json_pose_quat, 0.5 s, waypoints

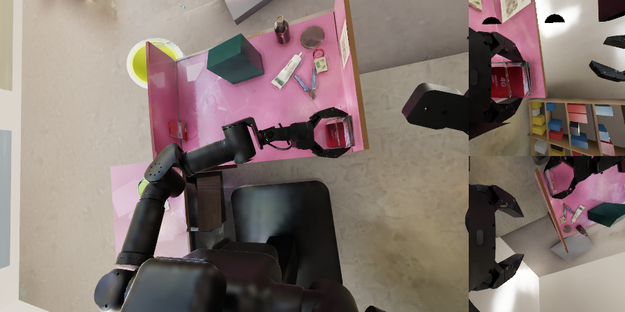R 413 -497 331, 60 -7 -80, 72 -39 58, 100. L 344 -346 113, 0 -93 -36, -99 5 -11, 93. Camera 273 -237 853, 5 34 -94, -11 -93 -35
{"right": {"position": [0.413, -0.497, 0.331], "rotation": [0.204, 0.797, 0.513, 0.245], "gripper": 0.100}, "left": {"position": [0.344, -0.346, 0.113], "rotation": [0.376, 0.546, -0.618, 0.422], "gripper": 0.093}}

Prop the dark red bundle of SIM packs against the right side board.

{"right": {"position": [0.412, -0.497, 0.331]}, "left": {"position": [0.343, -0.353, 0.106], "rotation": [0.375, 0.547, -0.620, 0.420], "gripper": 0.078}}
